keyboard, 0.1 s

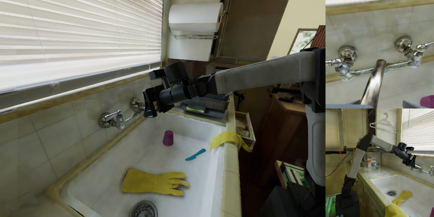R -30 254 485, -69 48 54, 62 1 79, 74. Camera 600, 2 43 90, 100 -5 0

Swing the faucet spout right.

> d4 w9 q2 x1
